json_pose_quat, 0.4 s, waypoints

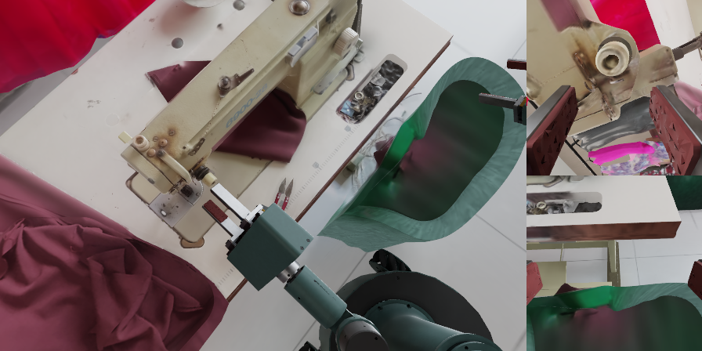R 318 -415 83, 78 0 -63, -2 -100 -3, 86. L 544 86 123, 100 -4 6, 7 46 -88, 41. Camera 412 127 687, 18 -20 -96, -75 -66 0
{"right": {"position": [0.318, -0.415, 0.083], "rotation": [0.007, -0.902, 0.014, -0.431], "gripper": 0.086}, "left": {"position": [0.544, 0.086, 0.123], "rotation": [0.616, -0.344, 0.593, -0.387], "gripper": 0.041}}

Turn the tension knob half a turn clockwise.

{"right": {"position": [0.319, -0.413, 0.085]}, "left": {"position": [0.542, 0.071, 0.121], "rotation": [0.583, -0.404, 0.577, -0.405], "gripper": 0.042}}
